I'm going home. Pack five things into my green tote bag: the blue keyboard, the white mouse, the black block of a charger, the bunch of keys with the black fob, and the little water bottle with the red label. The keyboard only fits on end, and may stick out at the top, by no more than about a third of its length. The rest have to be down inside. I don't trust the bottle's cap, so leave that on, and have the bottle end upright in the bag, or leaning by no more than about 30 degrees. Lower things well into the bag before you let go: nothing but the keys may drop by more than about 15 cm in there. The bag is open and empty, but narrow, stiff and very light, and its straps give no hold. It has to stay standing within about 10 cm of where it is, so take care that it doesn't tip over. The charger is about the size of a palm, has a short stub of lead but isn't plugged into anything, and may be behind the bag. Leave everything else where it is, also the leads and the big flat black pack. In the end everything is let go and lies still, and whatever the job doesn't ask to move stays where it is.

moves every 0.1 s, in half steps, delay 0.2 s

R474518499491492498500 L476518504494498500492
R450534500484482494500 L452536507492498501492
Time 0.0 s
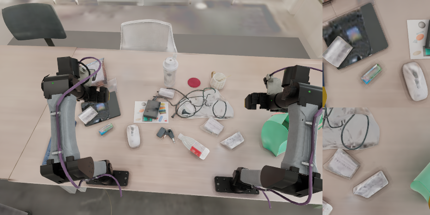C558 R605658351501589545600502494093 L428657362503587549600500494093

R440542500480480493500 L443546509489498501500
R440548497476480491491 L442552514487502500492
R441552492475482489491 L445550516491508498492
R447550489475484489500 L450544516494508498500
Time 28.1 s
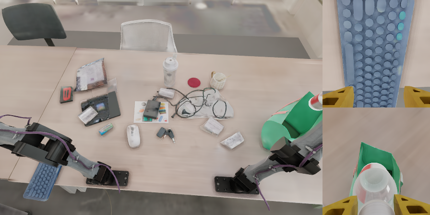C558 R657624343553570549569498428028 L359703313505600503600495492042

R509494502
R504498501
hold
hold
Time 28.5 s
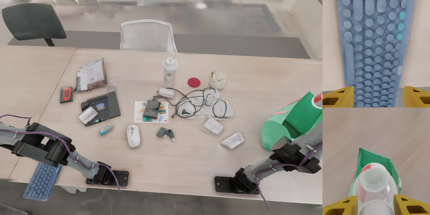C558 R659623343555568549568498427028 L359703313505600503600495492042

hold
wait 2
R508530509494500508490
R517558517490500512490
R519564518488498514490
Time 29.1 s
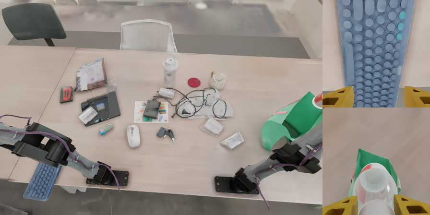C558 R660625344554569548568498427028 L359703313505600503600495492042

R519570518488498514490
R516560518491498511490
R513542513494498508490
R510546513495498509490
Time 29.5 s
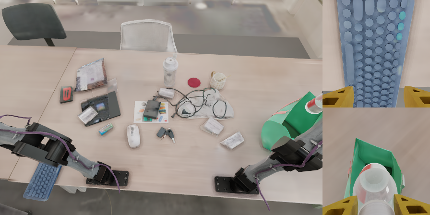C558 R663636347548576543568498427028 L359703313505600503600495492042

R514556517494498510490
R510554513494498510490
R510558513493498512490
R513566516493498512490
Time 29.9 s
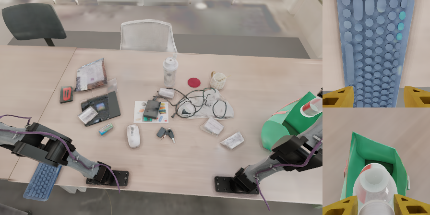C558 R665645349544581539569498427028 L359703313505600503600495492042

R510558513493498512490
R511570515491498514490
R511574517491498514490
R508560512493498512490
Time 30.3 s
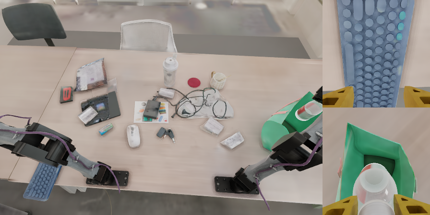C558 R667653351541584537569498427028 L359703313505600503600495492042

R508568515491498514490
R510576516491498514490
R505564509491498514490
R505574509490498515490
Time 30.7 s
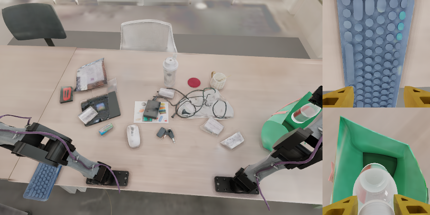C558 R670662353538586533569498427028 L359703313505600503600495492042

R505580512490498515490
R501566508493498512490
R502570507491498514490
R502564507493498512490
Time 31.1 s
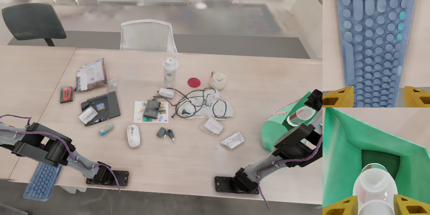C558 R672672355534589530569498427028 L359703313505600503600495492042

R500564506493498512490
R496554502493498512490
R494550500494498510490
R493544499494498510490
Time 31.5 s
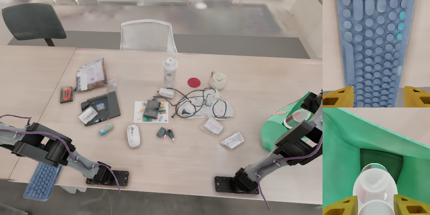C558 R673680356531591528569498427028 L359703313505600503600495492042

R491544498492498509490
R491542498492498509490
R490542497491498511490
R490540497491498511490
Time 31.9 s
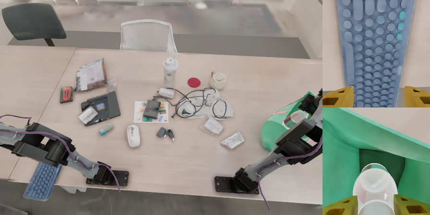C558 R674683357531591527569498427028 L359703313505600503600495492042

R488540495491498511490
R488540495491498511490
R487536494491498511490
R485532493492498509490
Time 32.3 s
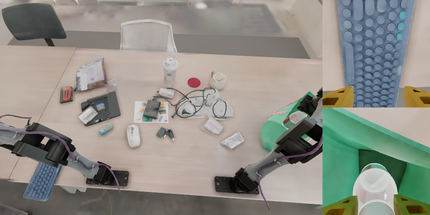C558 R675686358530591527569498427028 L359703313505600503600495492042

R484528492492498509490
R482524490492498509490
R484518492492498509490
R484518492492498509490
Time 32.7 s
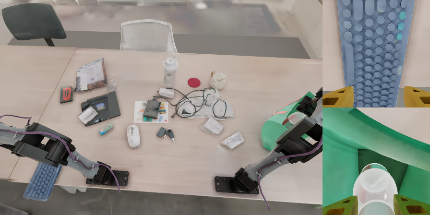C558 R675688358530592526569498427028 L359703313505600503600495492042

R485518490492498509490
R485516490494498508490
R485514490494498508490
R486510491495500506490
R490506494498500506490
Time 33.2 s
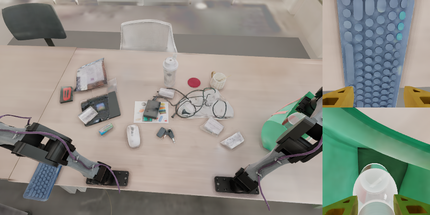C558 R675689357529593525569498428028 L359703313505600503600495492042

R490506494498500506490
R491506495
R493504496
R493504496
R493504496
R493504496
R493504496
R493504496
R494504495
R493504496
R493504496
R494504498
R495504496
R495504496497500503516
R495502496497500503516
R494502498497500503513
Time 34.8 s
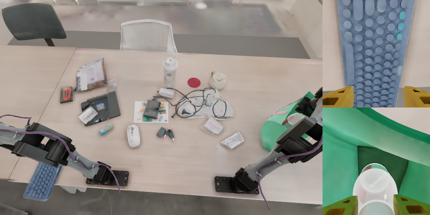C558 R675689357528593525569498428029 L359703313505600503600495492042

R495502496
R497502497
hold
R486474486496502505500
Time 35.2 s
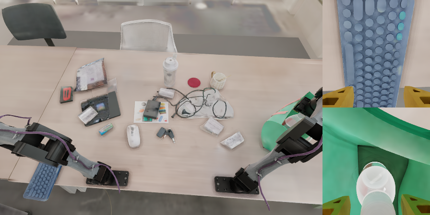C558 R674689357528593525569498428042 L359703313505600503600495492042

R474446475494506508500
R477414475496506505500
R495386491505506497500
R514374509513504485500
R517378517514502483500
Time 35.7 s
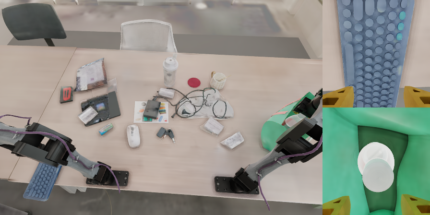C558 R668680352521596518569499428042 L359703313505600503600495492042

R491408529512494486500
R467432540507486488500
R457454542505484488500
R447466547505480488500
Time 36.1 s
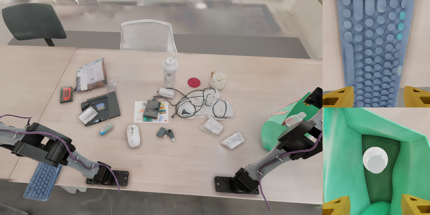C558 R666666353523595521570499429042 L359703313505600503600495492042

R449472546503482487500
R441474542503482487500
R457472529504488485500
R452476517503490487500
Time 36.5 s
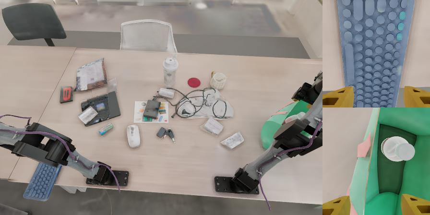C558 R654666359518596521579498439042 L359703313505600503600495492042

R445470509504490485500
R431468510504486485500
R448462512508490484500
R450468507509492486500
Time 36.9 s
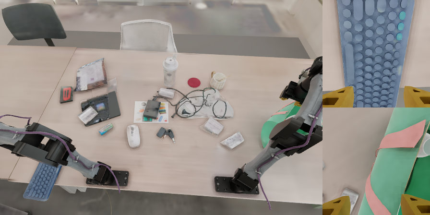C558 R643668362514598517585497447042 L359703313505600503600495492042

R446478502506492487500
R432482503505488488500
R448476509509492486500
R453478510510492488505
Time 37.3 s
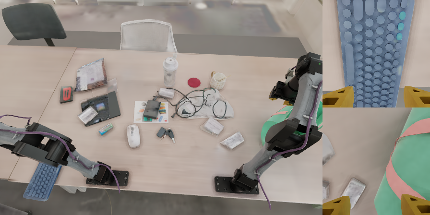C558 R631670363512598514590496456042 L359703313505600503600495492042

R450484507510494488505
R435492509509490489500
R453484513513492487500
R456484515516492487500
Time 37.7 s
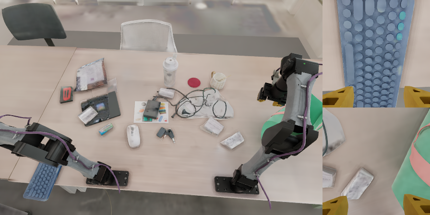C558 R619673362509599509593495464046 L359703313505600503600495492042

R453488516517492489500
R439494517517490489500
R455486525523492488500
R459488531525494489500
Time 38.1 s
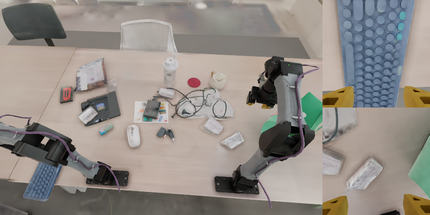C558 R606677359507600503596494474046 L359703313505600503600495492042

R456494534527494489500
R439502535526490491500
R455494541530492492500
R456492544532494493506
